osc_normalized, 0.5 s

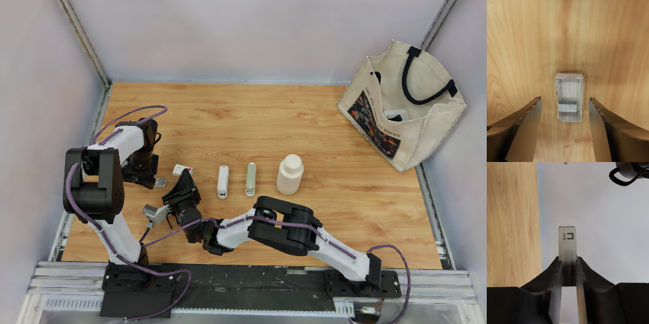R 276 199 116, 89 46 -2, 1 2 100, 15. L 299 327 40, -4 33 -94, 100 5 -2, 47. Camera -174 10 970, 50 2 -86, 2 -100 -1

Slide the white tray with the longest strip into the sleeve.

[0.000, 0.000, 0.000, 0.000, 0.000, 0.000, 0.75, 0.000, 0.011, -0.085, 0.003, -0.006, 0.015, -0.02]
